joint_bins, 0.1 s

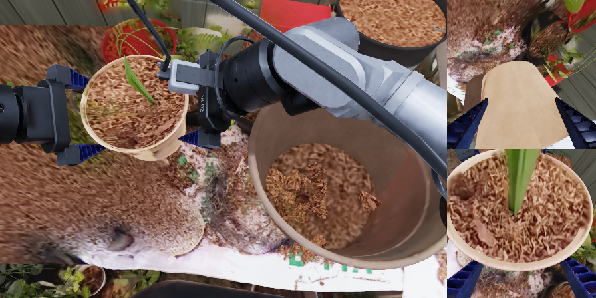R joints -110 -46 79 -76 48 -53 34, 452 105 325, 4 74 -67, 97 14 21, 103. L joints -26 66 19 -112 93 87 -39, 424 254 315, 48 -49 -73, 87 25 42, 103. Camera 143 -15 812, 44 6 -90, 13 -99 0

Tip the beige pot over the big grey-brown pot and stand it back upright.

128 131 129 129 128 129 130 255 130 128 129 129 128 129 131 255
